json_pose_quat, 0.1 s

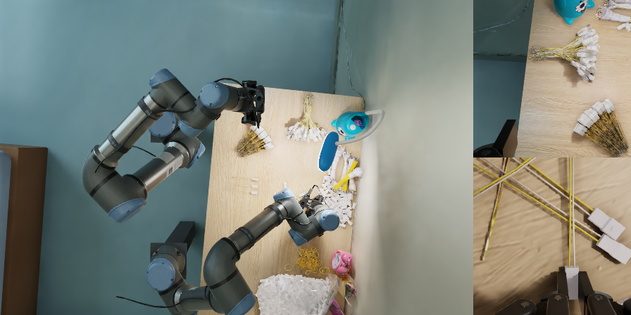R 625 -50 16, -10 6 -99, 49 87 0, 10. L 377 357 433, 49 -2 -87, -1 -100 1, 87. Camera 295 218 1995, 0 -3 -100, 100 1 0
{"right": {"position": [0.625, -0.050, 0.016], "rotation": [0.055, -0.254, -0.966, -0.016], "gripper": 0.010}, "left": {"position": [0.377, 0.357, 0.433], "rotation": [0.008, 0.967, -0.003, 0.254], "gripper": 0.087}}

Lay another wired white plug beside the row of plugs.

{"right": {"position": [0.625, -0.049, 0.020], "rotation": [0.054, -0.254, -0.966, -0.016], "gripper": 0.000}}
